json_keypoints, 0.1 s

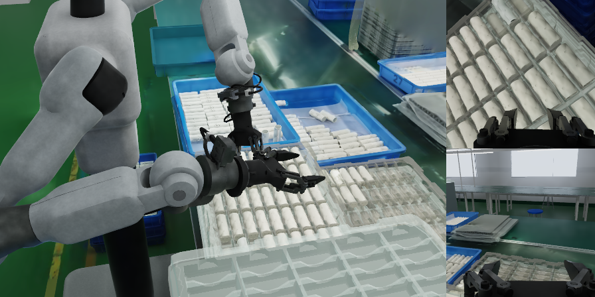R 418 -334 380, 94 25 -23, 26 -97 0, 89. L 353 -118 209, 6 -41 -91, -75 59 -31, 44. Camera 85 -1005 926, 18 80 -57, 98 -21 0
{"right": {"points": [305.4, -364.4, 408.1, 404.0, -281.4, 379.9, 432.4, -387.1, 380.4]}, "left": {"points": [345.7, -68.3, 318.0, 328.6, -99.2, 198.9, 376.6, -136.8, 219.0]}}

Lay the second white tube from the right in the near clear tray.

{"left": {"points": [348.9, -45.5, 320.1, 337.7, -66.2, 197.9, 382.1, -109.7, 218.9]}}
